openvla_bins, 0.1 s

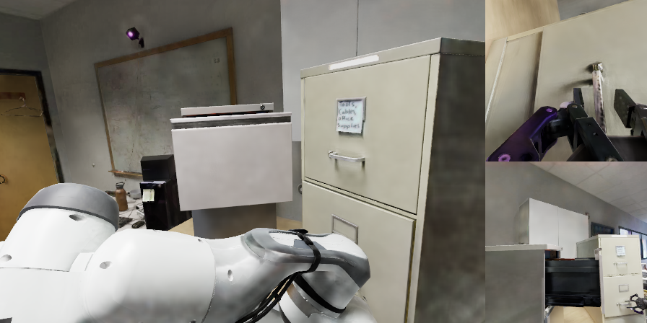R 249 298 708, 22 1 98, 28 -96 -5, 35. Camera 675, -6 -98 -21

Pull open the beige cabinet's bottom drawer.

128 128 128 128 128 128 107
